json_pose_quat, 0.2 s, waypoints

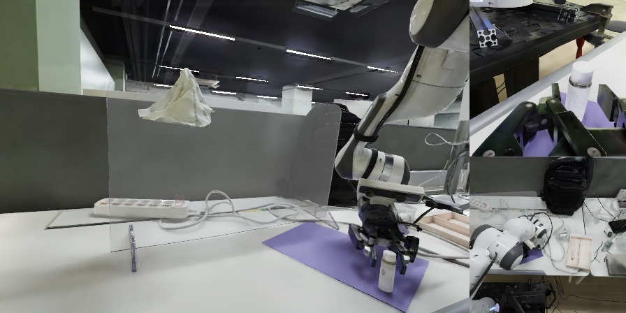R 332 -146 53, -66 69 -29, 72 70 3, 46. Camera 47 317 297, 92 -39 -10, -38 -92 5
{"arm": {"position": [0.332, -0.146, 0.053], "rotation": [0.545, -0.304, -0.743, -0.242], "gripper": 0.046}}

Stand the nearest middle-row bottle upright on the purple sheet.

{"arm": {"position": [0.340, -0.158, 0.113], "rotation": [0.538, -0.293, -0.751, -0.248], "gripper": 0.024}}
